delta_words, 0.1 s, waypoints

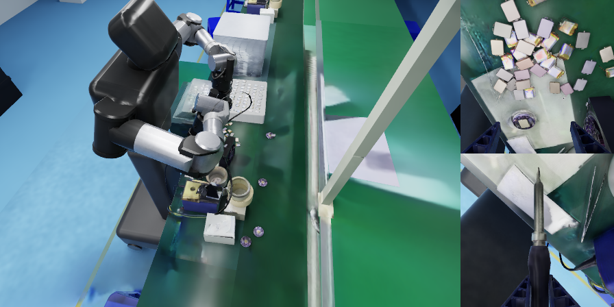R -169 908 682, -32 95 -4, 59 17 -79, 16. L -58 912 927, -8 98 -19, 90 -1 -43, 61. Camera 1048, 0 80 60, 100 0 0

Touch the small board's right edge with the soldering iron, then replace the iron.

R right 10 up 30 near 30 tipnear 2 cw 9 close 15 L left 10 down 10 near 15 tipaway 0 open 1
